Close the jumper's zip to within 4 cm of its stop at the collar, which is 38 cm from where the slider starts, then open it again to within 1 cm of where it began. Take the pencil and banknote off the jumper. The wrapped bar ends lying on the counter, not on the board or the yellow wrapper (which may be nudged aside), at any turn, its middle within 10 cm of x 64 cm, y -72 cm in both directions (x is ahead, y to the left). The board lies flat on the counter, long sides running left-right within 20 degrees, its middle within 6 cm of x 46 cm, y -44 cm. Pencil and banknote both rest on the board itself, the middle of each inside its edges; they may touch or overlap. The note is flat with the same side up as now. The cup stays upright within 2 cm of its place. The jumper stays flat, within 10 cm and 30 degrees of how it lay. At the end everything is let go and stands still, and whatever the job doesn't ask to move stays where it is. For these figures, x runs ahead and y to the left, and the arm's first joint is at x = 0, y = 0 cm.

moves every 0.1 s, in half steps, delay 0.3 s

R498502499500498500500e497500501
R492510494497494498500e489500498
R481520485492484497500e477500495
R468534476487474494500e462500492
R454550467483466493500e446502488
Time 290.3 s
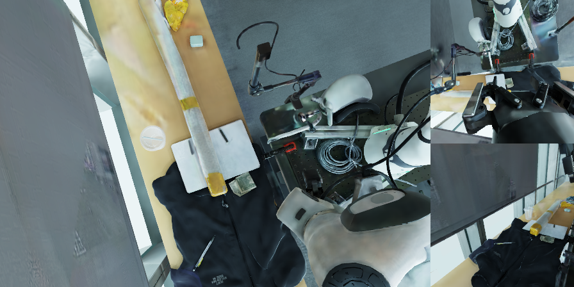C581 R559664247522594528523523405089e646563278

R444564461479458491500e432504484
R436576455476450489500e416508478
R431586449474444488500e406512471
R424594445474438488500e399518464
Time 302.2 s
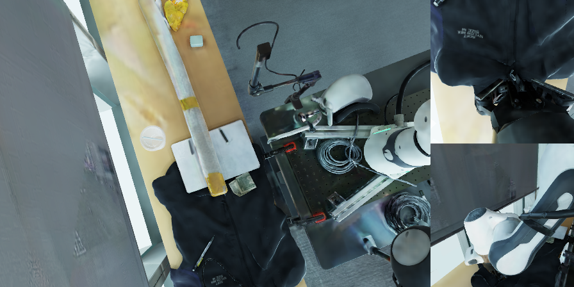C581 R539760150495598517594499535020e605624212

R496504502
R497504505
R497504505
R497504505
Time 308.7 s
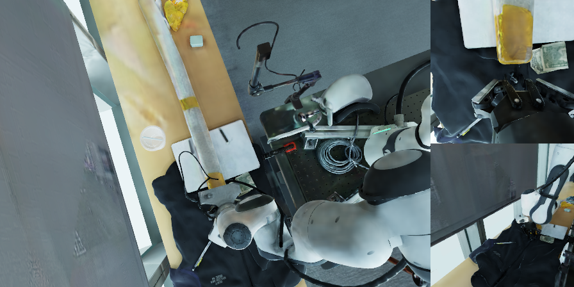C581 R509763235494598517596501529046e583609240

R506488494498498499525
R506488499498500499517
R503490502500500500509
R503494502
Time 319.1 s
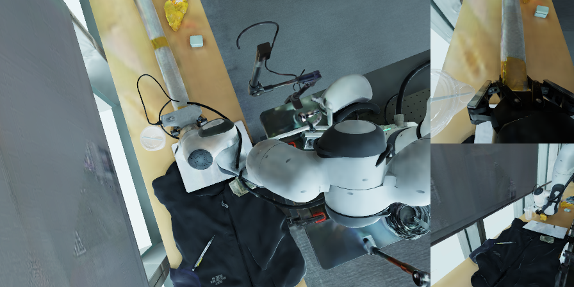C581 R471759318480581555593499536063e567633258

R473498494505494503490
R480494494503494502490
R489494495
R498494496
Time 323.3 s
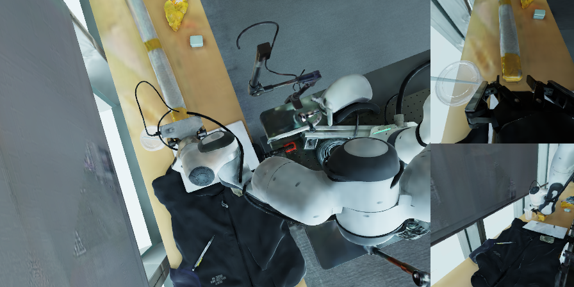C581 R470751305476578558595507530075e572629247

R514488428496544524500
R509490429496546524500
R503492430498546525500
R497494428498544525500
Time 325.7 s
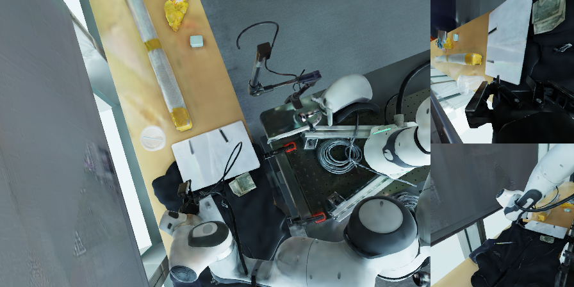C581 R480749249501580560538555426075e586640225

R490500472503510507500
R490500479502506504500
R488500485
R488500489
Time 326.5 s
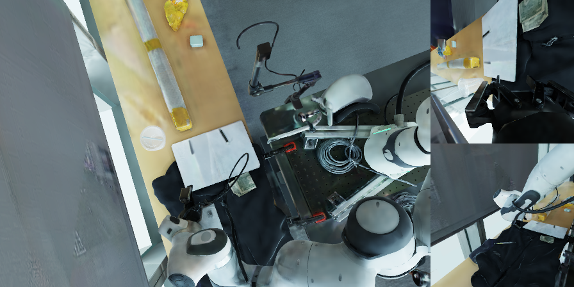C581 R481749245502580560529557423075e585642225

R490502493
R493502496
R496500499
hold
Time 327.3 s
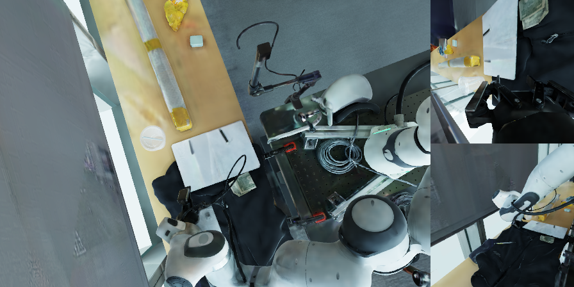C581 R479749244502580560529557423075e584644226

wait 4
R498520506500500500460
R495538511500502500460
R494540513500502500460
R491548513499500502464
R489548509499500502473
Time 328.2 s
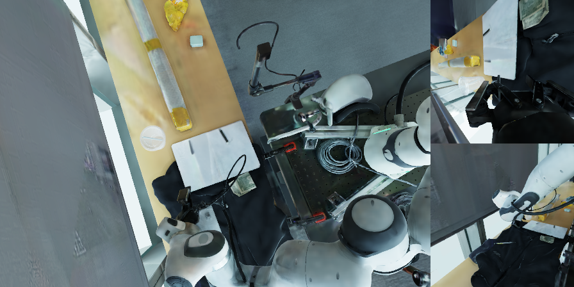C581 R479749244502580561529557423063e584645226

R488542504499498502482
R486538500496498502491
R484536499
R484532499
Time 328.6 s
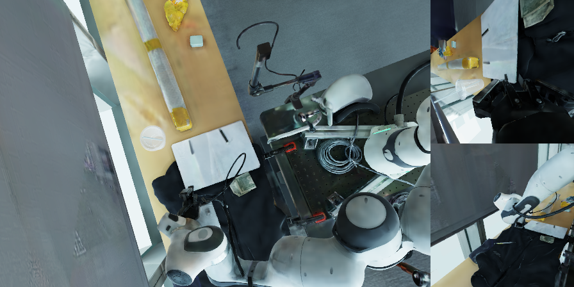C581 R479754247503579561528558424027e583648227

R483528503
R484526506
R483522508e482504524
R481520507e482502524
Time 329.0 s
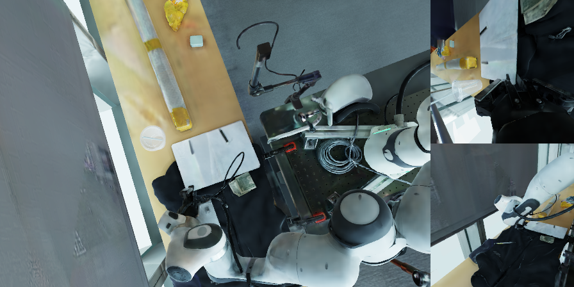C581 R479757248504579561528558424026e582651229

R481516504
R483508501
R486504496
R488502492
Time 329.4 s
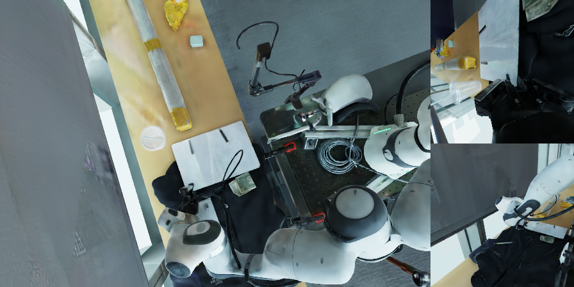C581 R478760250504579561528558423026e581652231

R488502492
R490502493
R492502494
R495500497
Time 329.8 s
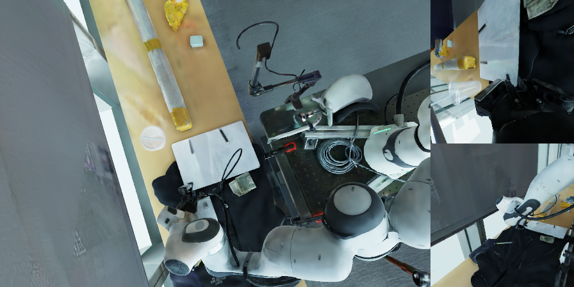C581 R477760251504579561528557423026e580652232

hold
hold
hold
hold
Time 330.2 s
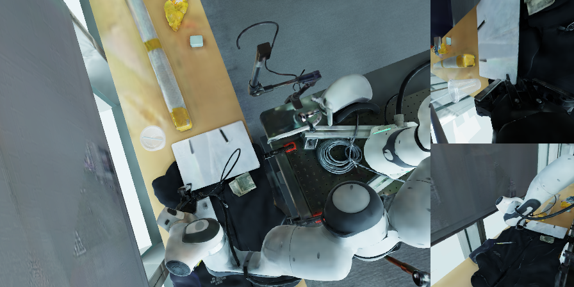C581 R476760250502580560528557423026e580651232

R503502502
R503502502
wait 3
R502502504503500499474
R502502504503500499474
R502502504503500499477
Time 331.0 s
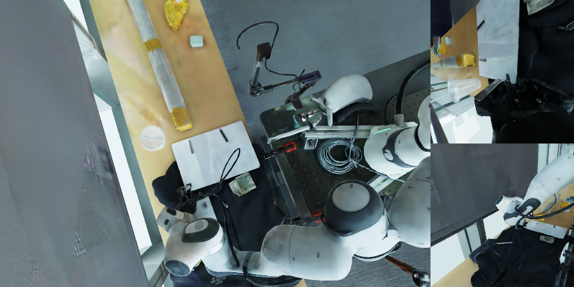C581 R476760249502580560528557423026e579651232

R503502502501500498484
R502502501501500498484
R502502501501500498484
hold
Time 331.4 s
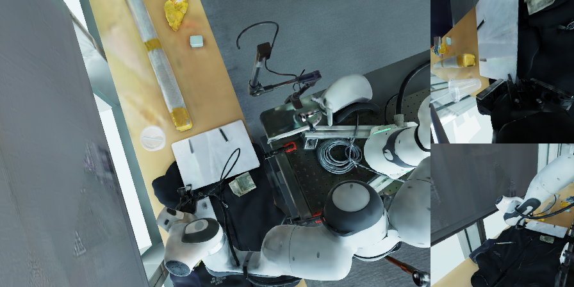C581 R476760250502580560528557423017e579651232

hold
hold
hold
hold
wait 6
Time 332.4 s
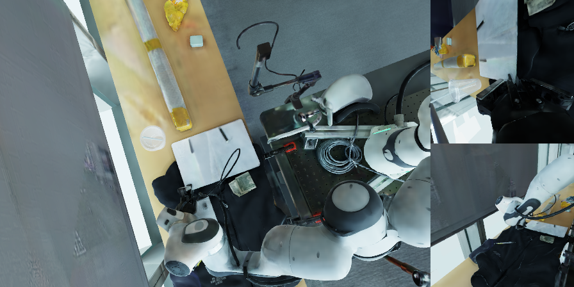C581 R476760250502580561528558423017e579651232

R500466500494500498490
R499434502488500497490
R503404509480494494490
R512382515475490491490
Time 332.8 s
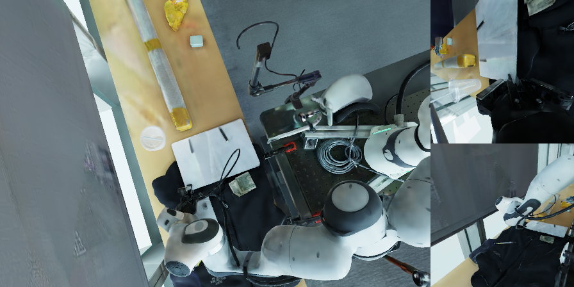C581 R476760250502579561528558424017e579650232

R527384525469480489486
R543398529467472488488
R571428530470466487489
R595454527473462487490
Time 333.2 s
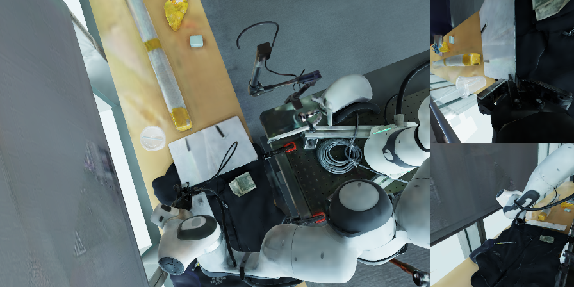C581 R473747253503583556533552421012e580640232

R616474524476458489490
R628484525479456488491
R614490513482466491491
R619492516485466490491
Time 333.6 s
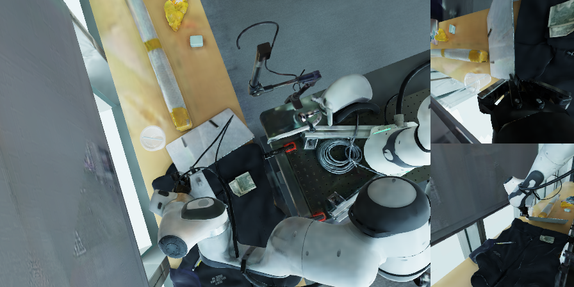C581 R477738261498588547549542423010e583623232

R620494522485464490491
R603494515487470491491
R609496524487466491491
R612496531487462491491
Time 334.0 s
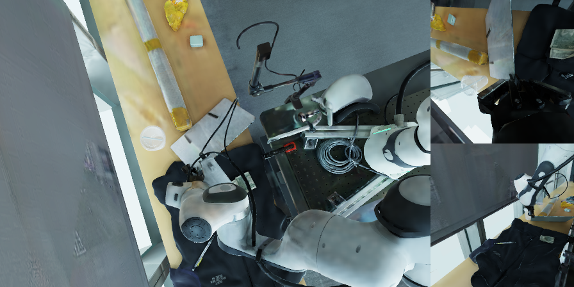C581 R485737266495590543561538430010e588613232

R597496521488470492491
R603498530488468492491
R604498535488464492491
R590500526487468494491
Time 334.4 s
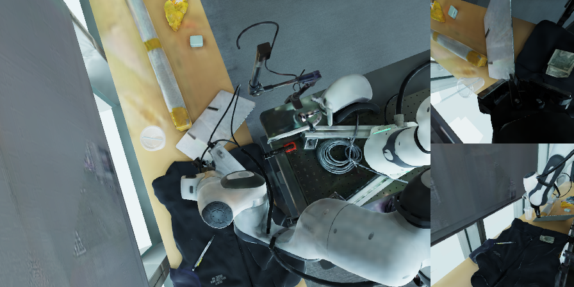C581 R494737271491591540572534439010e591604234

R596500532488466492491
R598500536488462492490
R585498523487468494490
R587500531489464495490
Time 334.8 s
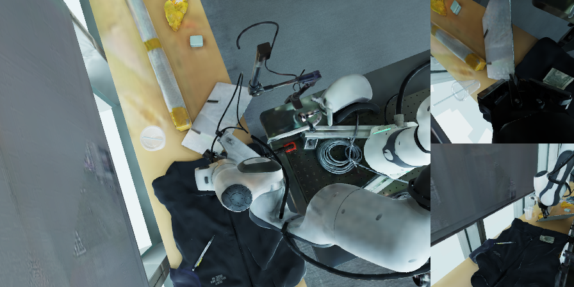C581 R502737279488592538580531449010e593598239

R587500536489460495490
R585504549491454496490
R586508559491454496490
R573504539489464498490
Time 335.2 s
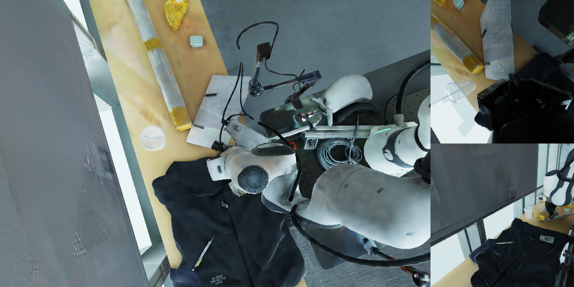C581 R510738288485593535589528464011e591593247

R566506539491464499490
R558508539491462499490
R552506527491466499490
R552516530493470500490
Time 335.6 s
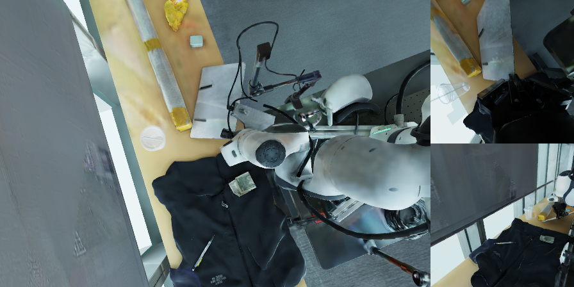C581 R517741300481593531594526480011e588591257

R550522526493472500490
R550528519492472502490
R543524504494478501490
R542530494495484504490
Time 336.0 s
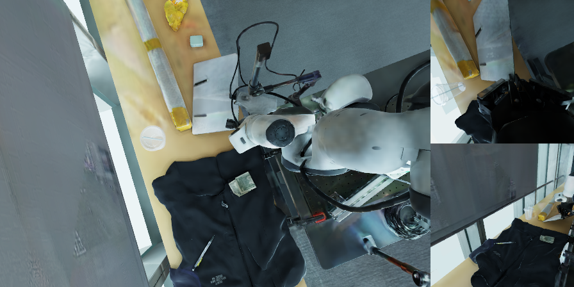C581 R519743309477593528596526491012e585591265

R537532484495486504490
R536536478495488504490
R534534477495488504490
R532530478495488504490
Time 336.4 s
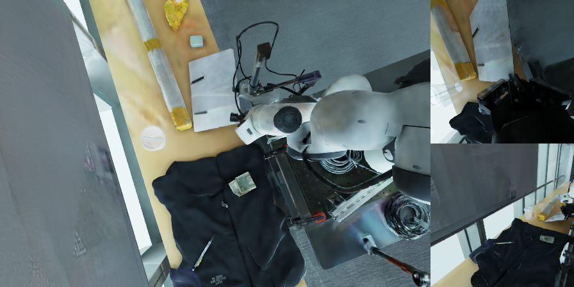C581 R522746315474593525596528498012e581594272

R530526477495488504490
R527522477495488504490
R527522477495488504490
R527520477495488504490
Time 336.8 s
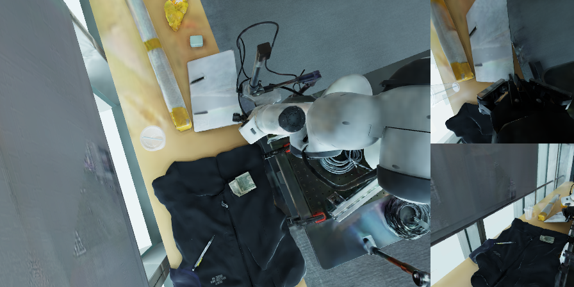C581 R524750316471593525596530500012e578598272

R524514475494490501490
R523510472494490501490
R519506472496492499490
R517502471494492501490
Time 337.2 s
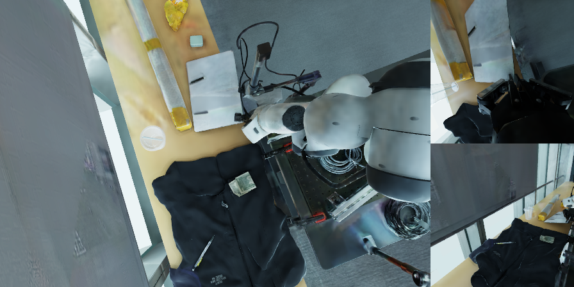C581 R525753317469592524595531501012e576601273

R517502471494492501490
R516500472494492501490
R514496478497494501490
R511494488
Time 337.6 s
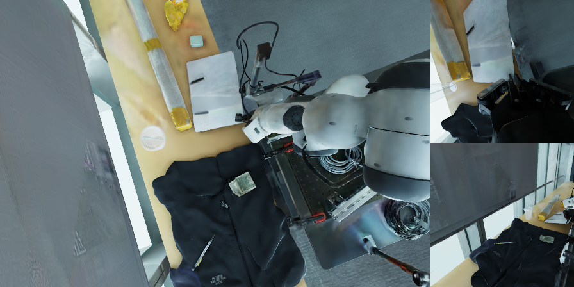C581 R526754316469592523595531503012e576602273

R506492494
R502492497
R500492500
R498492499
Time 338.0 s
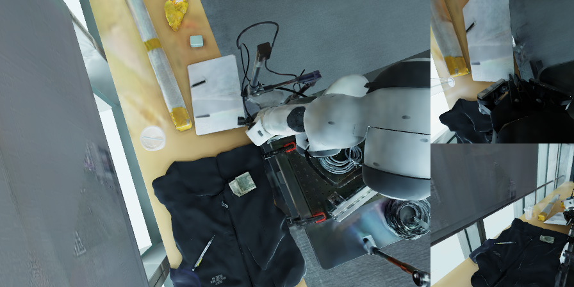C581 R528754313468593521595531505011e576602273

R498492499
R498494499
R500494500
hold
hold
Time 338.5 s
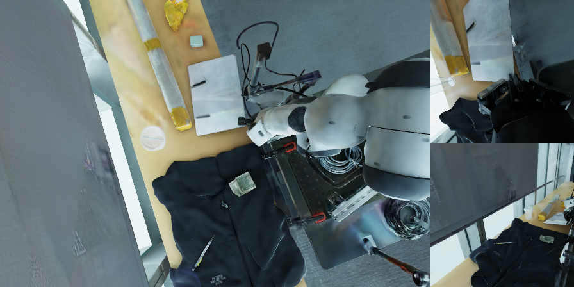C581 R528754313468592521595532505011e576602273

hold
R499500504
R499502504
R499502504
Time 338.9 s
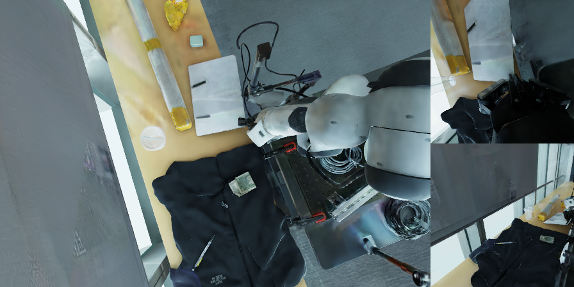C581 R528753312468592521595532505010e576601273

R499502504
R499502504
R499502504
R499502504
R499502504500502500527
R499502502500502500527
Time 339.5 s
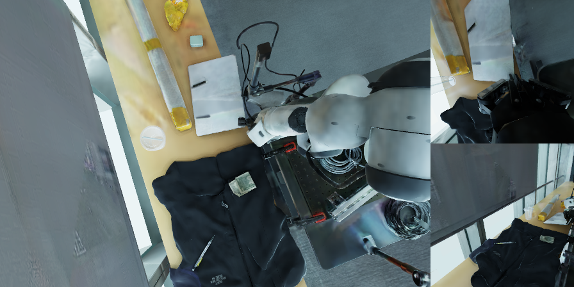C581 R528753312468592521595531505010e576601273

R499502502499502502525
R494500498499500502517
R494498498498500503508
R496500499
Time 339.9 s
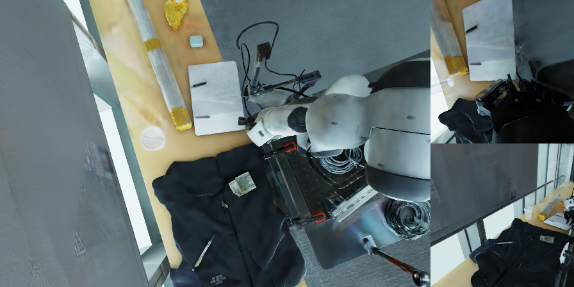C581 R528754313469593521595530505028e576601273

R496500499
R496500499
R496500499
R496500499
R495500497
R498502496
R473482475500502500500
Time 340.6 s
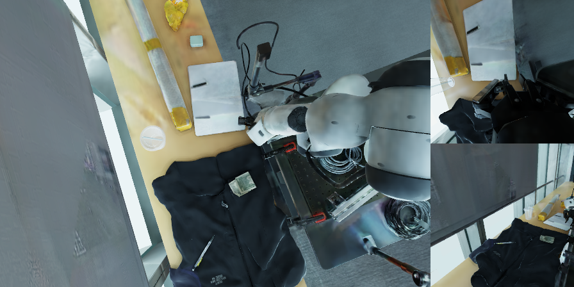C581 R528753314469593521595531505037e576601273

R449462457
R443454434499512494500
R448450420499522490500
R464458424499524490500
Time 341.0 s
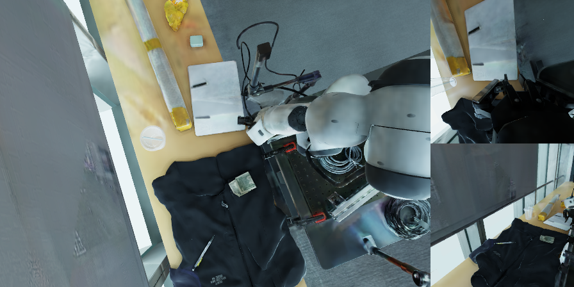C581 R525752312467592521594533504037e577599272

R485470418499532487500
R501482419498540484500
R510490420498546482500
R509492417498550482500
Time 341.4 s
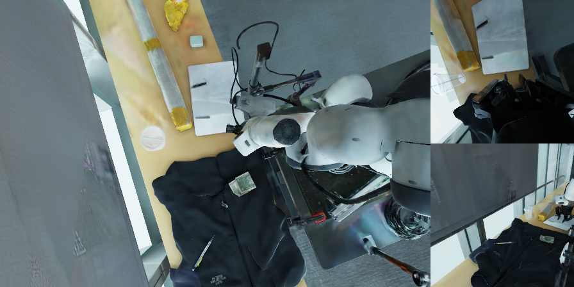C581 R517746301472593522595530495037e582594265

R511492418498550482500
R510492420498550482500
R510492420498550482500
R510492420498552482500
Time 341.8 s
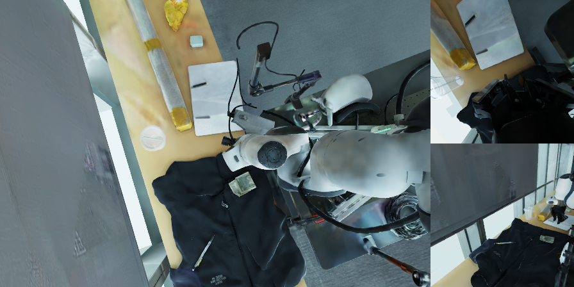C581 R517746288484596525593522472037e587592257

R509492417498552482500
R510494416498552482500
R510496413498552482500
R509502410498550482500
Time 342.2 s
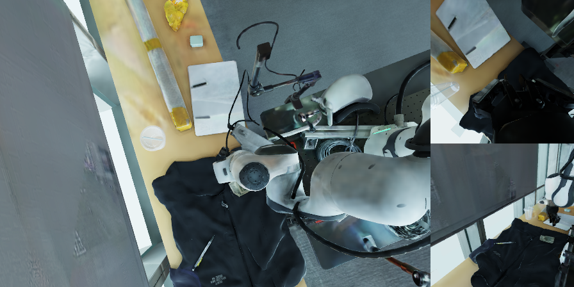C581 R518745276498597525585515450037e590592251

R508508433499536487500
R509512436499532487500
R511514440500532486500
R512514438498532484500
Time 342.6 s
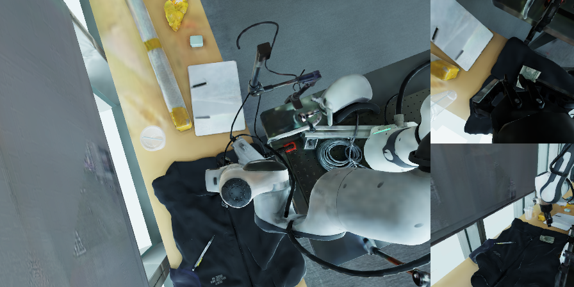C581 R518743266509597522573509432037e591592249

R510512449499524487500
R509512453498520489500
R512512457499518490500
R513512458499518490500e498522474
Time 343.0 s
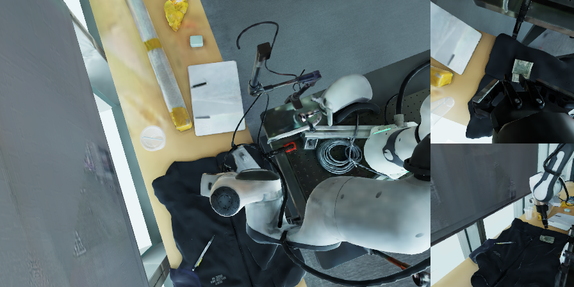C581 R518743259516597519563505422037e590594247

R513512458499516490500
R513512458499514490500
R511510462499514490500
R513510463499514490500
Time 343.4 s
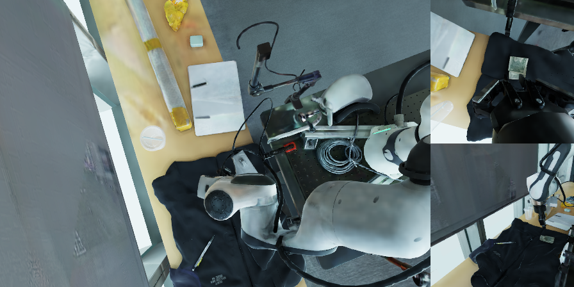C581 R518743255520597516555503417037e590596246

R512510467499512490500
R513510470500508493500
R514510476500506493500
R514510478500504493500
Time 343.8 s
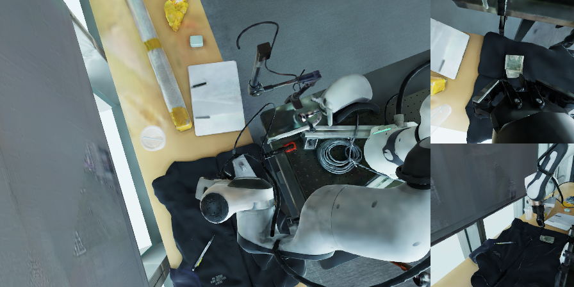C581 R518743252522596515551502414037e589597245

R514510478500504493500
R514510478500504493500
R509508482
R507506490
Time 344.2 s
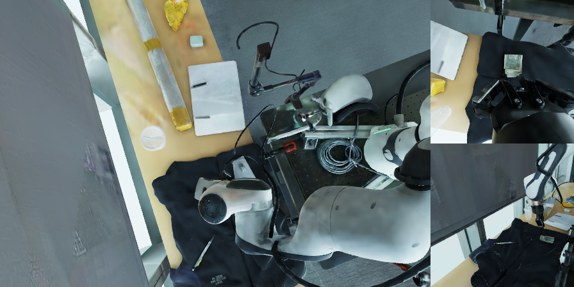C581 R518743251524596514549501413037e589598244

hold
R499498504
R498496506
R498496506
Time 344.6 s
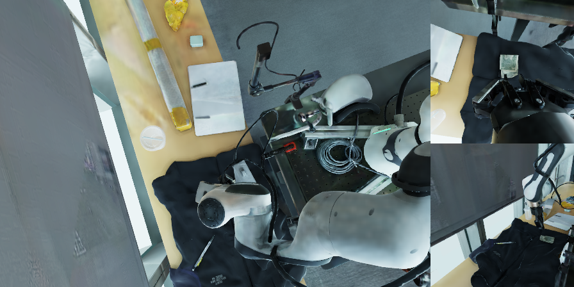C581 R520744248526596514548500413037e589599243

hold
hold
hold
hold
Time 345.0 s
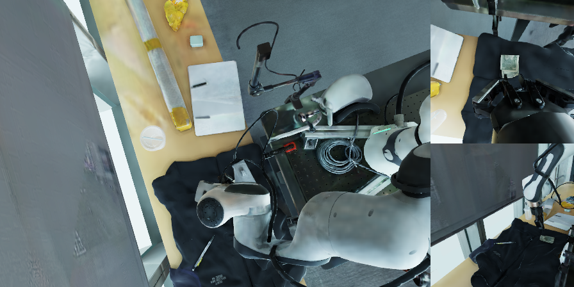C581 R519744249526595514548500412037e589599243

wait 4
R514526507499500502540
R526550515499502502540
R532568521499504502540
R524560518499502502540
R519558515498500503533
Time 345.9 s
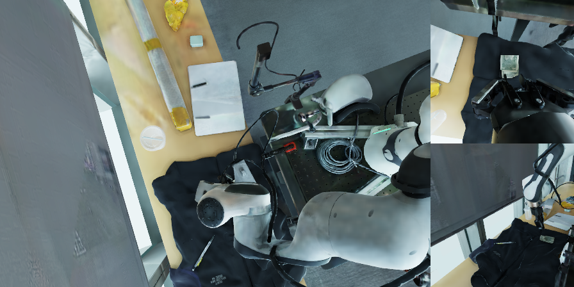C581 R520745249527595514547500412043e589599242

R513552509498498503524
R510548507497498505516
R510544507495498504507
R506538506495498504500
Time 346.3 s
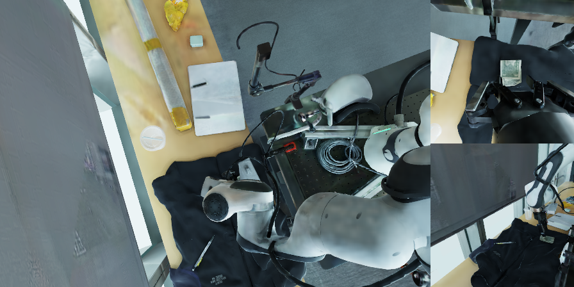C581 R525754252528595515545501411082e587603241

R504532505495498504500
R502530504495498504500
R502528501495496504500
R502530501495496504500
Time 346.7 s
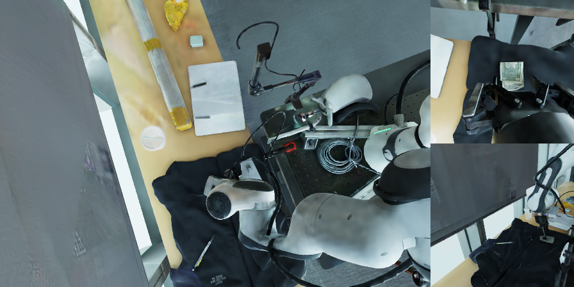C581 R526758253528595515544501410089e586606240

R502530501495496504500
R500524500495496504500
R497518501495498504500
R496514499495498504500
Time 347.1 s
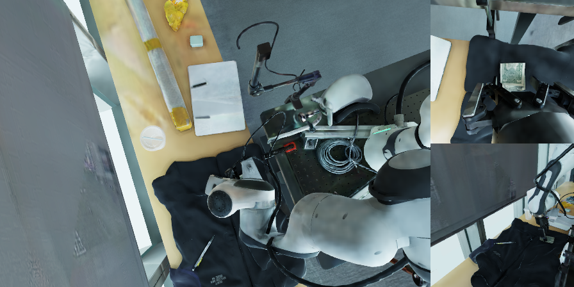C581 R527761253528595515544501410089e585607240

R494512498494498506500
R494510498494496506500
R496510499495496504500
R500508500
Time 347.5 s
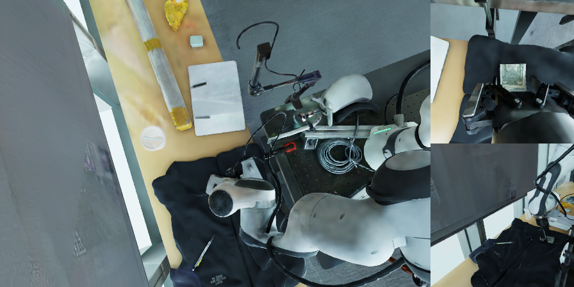C581 R528762254528595515544501410089e584608240

R502506501
hold
hold
hold
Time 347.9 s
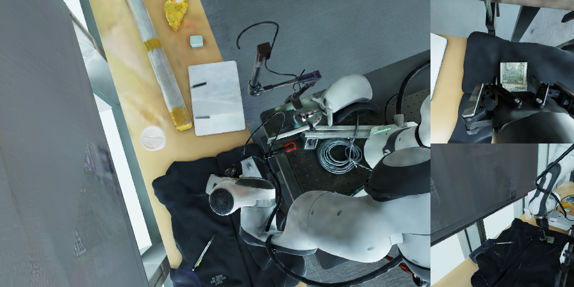C581 R527763253527595513545500411089e584608241

hold
hold
hold
R500498500500500500460
